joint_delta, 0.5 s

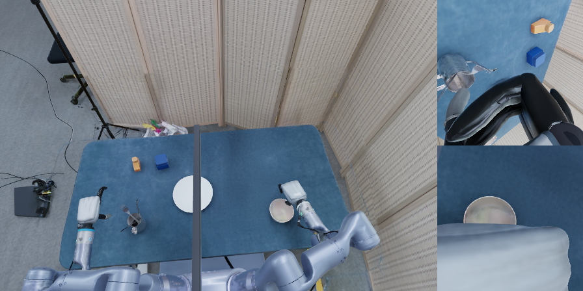R joints 23 -62 1 -96 -75 61 -16, 376 -354 135, 6 32 -94, 94 30 16, 39, tips -15 97 112, -31 131 132, -29 79 78, -42 81 65, -57 77 56. L joints -8 -71 -7 -82 83 85 -4, 367 432 218, 55 -43 -72, 80 4 59, 104, tips 15 64 136, 28 156 142, 31 72 91, 42 74 73, 59 72 66. Camera -94 -32 1301, 55 -2 -83, -6 -100 -1

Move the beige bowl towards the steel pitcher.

R584479495526572387464499
